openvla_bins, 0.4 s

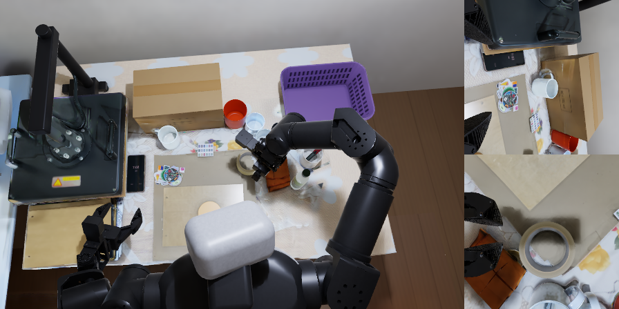R 106 75 1238, -7 32 94, 64 -71 29, 24. L -355 167 1082, 15 -58 80, 98 16 -7, 92. Camera 1296, -1 -29 -96

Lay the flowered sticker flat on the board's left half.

144 111 122 132 146 150 64 128 128 128 128 128 128 255
